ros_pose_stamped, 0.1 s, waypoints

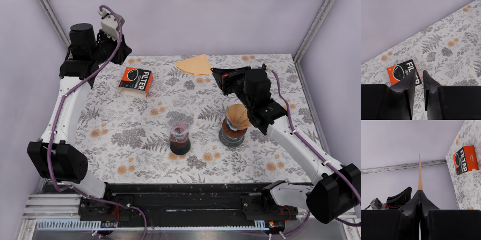R 375 -98 338, 92 36 -18, -17 -7 -98, 0. L 460 205 361, 82 -50 -29, -54 -84 -7, 12. Camera -181 9 953, 51 2 -86, 0 -100 -2
right_pose: {position: {x: 0.3750, y: -0.0984, z: 0.3376}, orientation: {x: -0.634, y: 0.433, z: -0.363, w: 0.528}}
right_gripper: {position: 0.0000}
left_pose: {position: {x: 0.4597, y: 0.2051, z: 0.3610}, orientation: {x: 0.765, y: -0.245, z: 0.578, w: 0.142}}
left_gripper: {position: 0.0121}

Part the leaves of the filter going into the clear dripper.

right_pose: {position: {x: 0.3750, y: -0.0984, z: 0.3373}, orientation: {x: -0.634, y: 0.432, z: -0.363, w: 0.528}}
left_pose: {position: {x: 0.4338, y: 0.1210, z: 0.3603}, orientation: {x: 0.747, y: -0.356, z: 0.516, w: 0.221}}
left_gripper: {position: 0.0069}
